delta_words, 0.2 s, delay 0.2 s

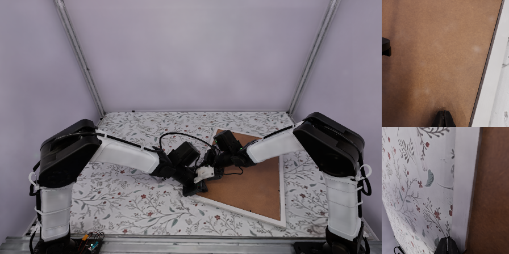R 29 624 486, -69 68 25, 65 73 -21, 0. L 41 623 383, 62 78 2, 0 2 -100, 0. Camera 650, -1 63 77, 100 2 0

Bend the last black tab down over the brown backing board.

R right 34 down 19 near 14 tipnear 3 tipright 4 L left 10 down 12 near 5 tipnear 1 tipleft 3
